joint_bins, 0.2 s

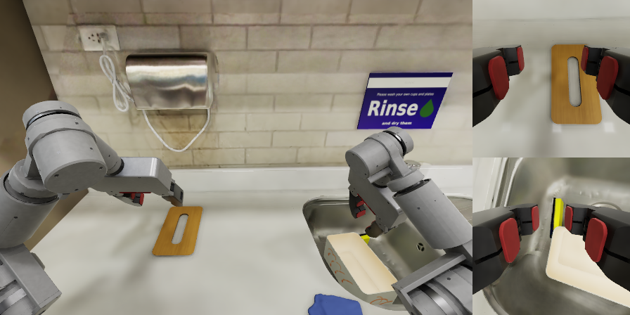R joints 164 -95 61 61 3 -114 -85, 733 -466 -15, 41 -29 -86, -90 -29 -33, 56. L joints -152 -96 139 -105 -15 123 -55, 711 238 112, 64 -1 -77, -6 -100 -4, 106. Torso joints 492. Base. Camera 124 -1 547, 90 -1 -44, -2 -100 -1

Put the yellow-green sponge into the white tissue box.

129 130 132 127 131 128 128 131 128 128 128 128 128 128 128 255 128 128 128 128
